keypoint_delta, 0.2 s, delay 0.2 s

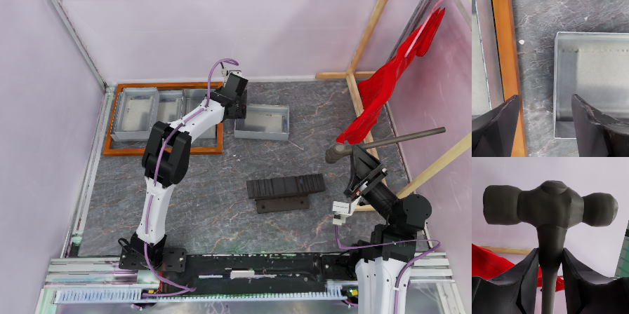R 283 674 377, -64 -10 77, -14 -96 -24, 25. L -28 912 682, 4 74 67, 100 0 -6, 54. Camera 998, -1 88 48, 100 2 0

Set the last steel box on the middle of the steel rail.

R500495499498473495505521506 L505505504515492502507497507
